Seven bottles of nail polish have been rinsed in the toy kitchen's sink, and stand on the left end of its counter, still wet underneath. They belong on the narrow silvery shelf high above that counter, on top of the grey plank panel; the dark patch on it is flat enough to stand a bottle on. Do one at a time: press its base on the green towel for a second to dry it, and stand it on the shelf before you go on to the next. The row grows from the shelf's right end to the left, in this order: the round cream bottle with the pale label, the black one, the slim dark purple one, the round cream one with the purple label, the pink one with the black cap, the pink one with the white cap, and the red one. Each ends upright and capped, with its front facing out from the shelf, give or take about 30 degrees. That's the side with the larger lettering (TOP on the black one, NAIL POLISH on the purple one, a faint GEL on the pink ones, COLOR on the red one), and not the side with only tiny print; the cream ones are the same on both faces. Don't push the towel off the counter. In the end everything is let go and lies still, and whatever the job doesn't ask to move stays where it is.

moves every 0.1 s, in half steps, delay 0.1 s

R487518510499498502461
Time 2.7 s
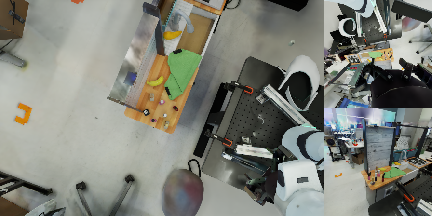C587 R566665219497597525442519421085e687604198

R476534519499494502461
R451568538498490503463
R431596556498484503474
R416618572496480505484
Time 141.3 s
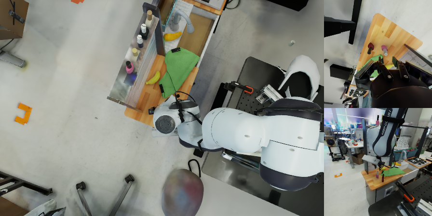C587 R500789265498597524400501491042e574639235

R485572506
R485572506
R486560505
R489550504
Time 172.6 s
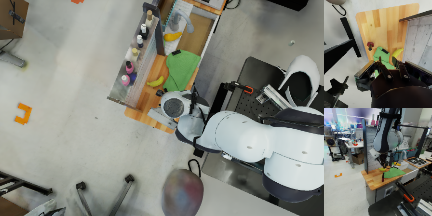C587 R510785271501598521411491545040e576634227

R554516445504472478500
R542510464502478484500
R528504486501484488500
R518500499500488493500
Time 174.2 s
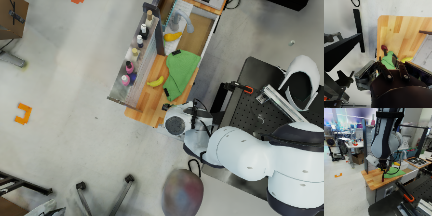C587 R518787263508597523405500532040e576633220

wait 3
R496516499500500500506
R492528501500500500506
R492544501500500500506
R490558500
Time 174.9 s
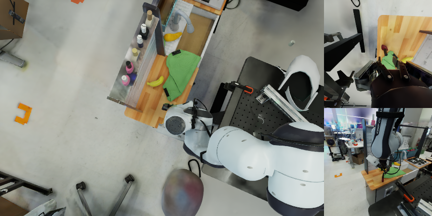C587 R518788263509597523405501533047e576634220

R487566500
R484570501
R484564501
R484556501
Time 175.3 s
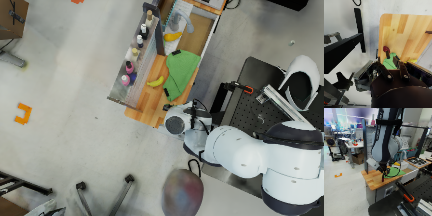C587 R520794263510597523405502532047e574637220

R483542500
R480530500
R480524500
R480520500
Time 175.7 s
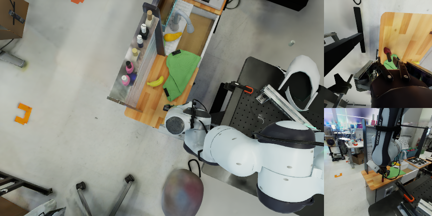C587 R520797263510597523405502531047e573640221

R483520500
R484522498
R486520499
R490516500
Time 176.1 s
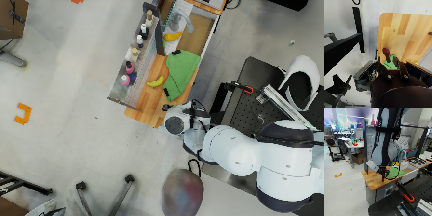C587 R518798263509597523405501531047e572641221

R493510500
R497504498
hold
R501496498
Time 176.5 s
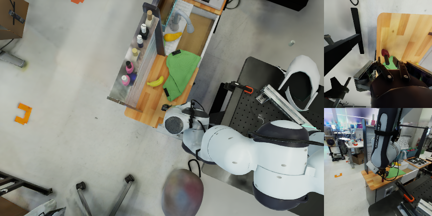C587 R517800263508597523405500532047e572643221

R501494498
R503496500
R503496500
R503496500
R503496500
R503496500
R503496500
R503496500
R503496500
R503496500
R503496500
R503496500
R503496500
R503496500
R503498500
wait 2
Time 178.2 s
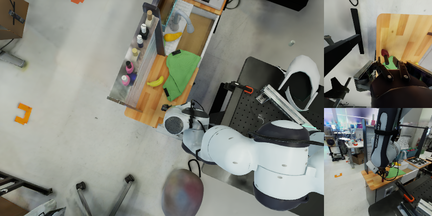C587 R517799263508597523406500533047e572643221

hold
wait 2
R500500500500498500460
R500500500500498500460
R502500501500500500460
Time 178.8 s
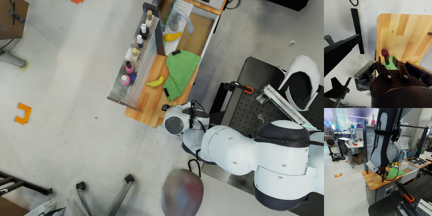C587 R517799263508597523406500533034e572643221

R502500501500500500467
R500500500500500500476
R500498500500500500486
R500498500500500500487
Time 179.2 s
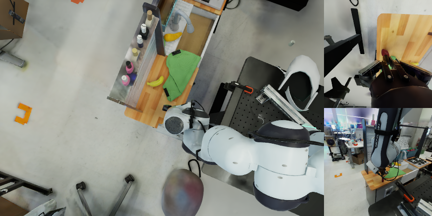C587 R517799263508597523406500533014e572642221

R500498500500500500487
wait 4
R504480501500492500490
R508460499500484500490
R507440500500460500490
R504424501500440500490
R502426511500426500490
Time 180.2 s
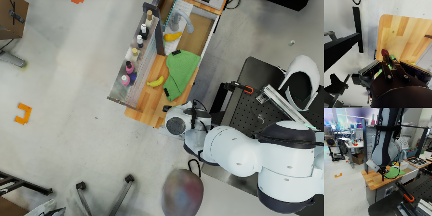C587 R517793263505597524402500519014e574637221

R500434523500420500490
R499454542500418500490
R496472559498418499490
R492488571498418499490
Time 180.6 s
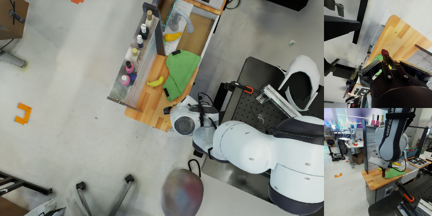C587 R517785267496597525402501480014e577630226

R489498574497418500490
R486502575497418500490
R483504572497418500490
R476504575496416502490
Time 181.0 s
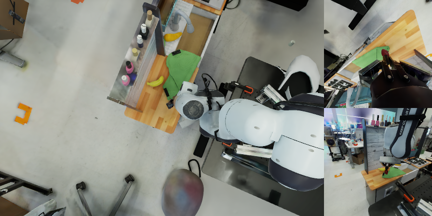C587 R518785279488597521418502443014e580630241

R470504577498416503490
R466516572499424504490
R465530566499434504490
R469558542499454504490
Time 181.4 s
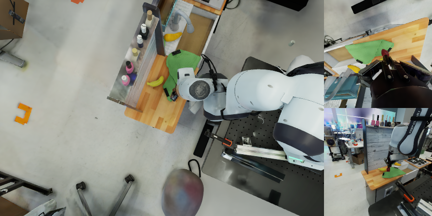C587 R516783290482597514445502416014e585631257

R472580521498472503490
R479582504498486503490
R479574494499492504490
R484562495499494504490
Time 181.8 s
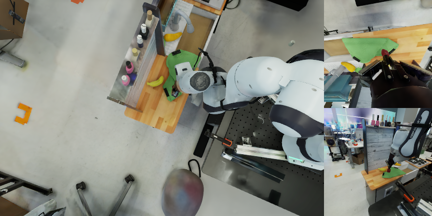C587 R516792291481598511453501412014e585637264

R487552500502494504490
R492546507502496504490
R497544508
R494538508
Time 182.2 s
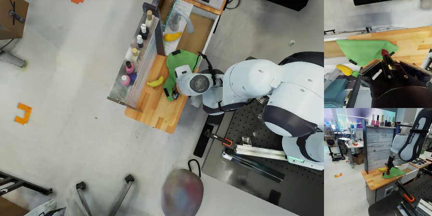C587 R517796290480598510455500411014e583641264

R491530508
R488522509
R486518509
R487518510
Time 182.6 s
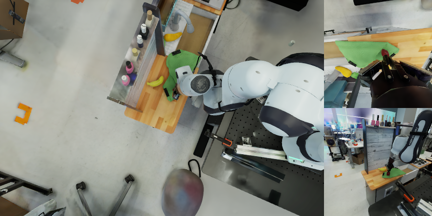C587 R517798290480598510455500411014e583643264

R488518509
R490518507
R494516505
R498514503
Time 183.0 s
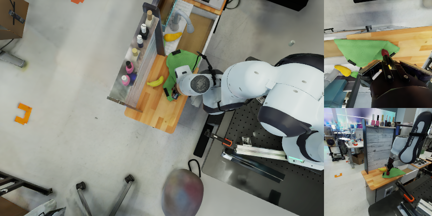C587 R516798291479597511456500410014e582644263

R502514501
R502514501
R503514500
R503514500
R503514500
R503514500
R504514501
R504514501
R503514500
R507492498
R512470494
R502426484498496499490
R492384474498490499490
R478346459500484497490
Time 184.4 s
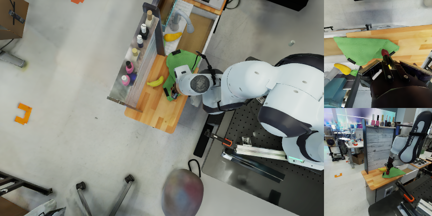C587 R513794290476597511457500410014e584640263

R474326451499478494490
R474318445500472493490
R476320442500470493490
R476326445500470493490
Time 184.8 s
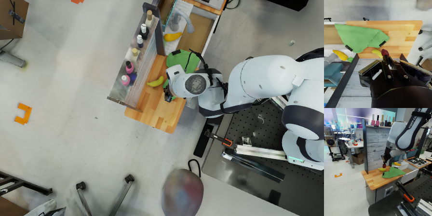C587 R503771284474596508467499406014e592627263

R476332445502470494490
R476336445501470496490
R475338444501470496490
R474340445502470497490
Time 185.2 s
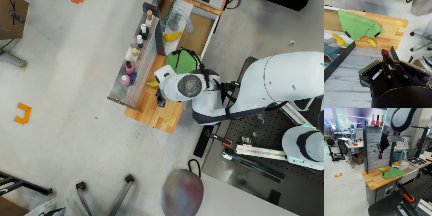C587 R494747276472596505480500402014e601615260

R470340447502468497490
R467338450502468497490
R465338454502468497490
R472334461502472497490
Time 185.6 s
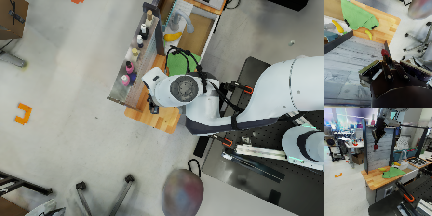C587 R485723268470595502495501400014e607608256

R478332466502476497490
R489328474502484497490
R499326482502488494490
R507332488502492494490
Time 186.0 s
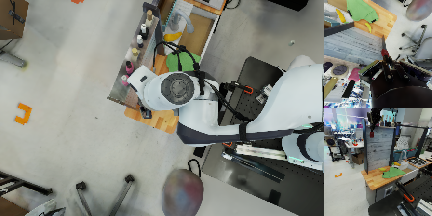C587 R479699265469595501502502400014e612603250

R512338491499494494490
R501364498499494494490
R486390505499494494490
R464434511496494495490
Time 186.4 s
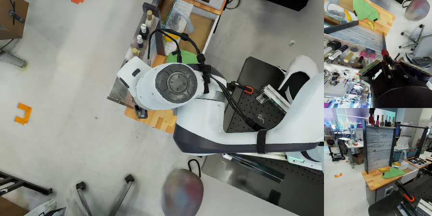C587 R477677266470595503502504400014e614600247

R444468515496494495490
R432502521496494495490
R426522525496494495490
R441536518495496496490
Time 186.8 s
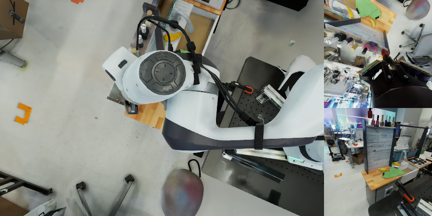C587 R470673269470595503504504400014e609604250

R459540512495498496490
R478534503
R490522500
R498506496
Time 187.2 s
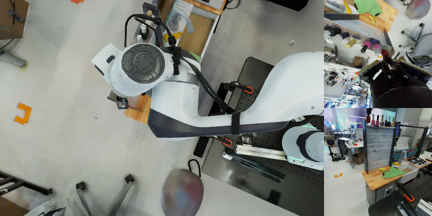C587 R464680271471596500505501400014e603610254

R499496494
R501490496
R501490496
R502492497
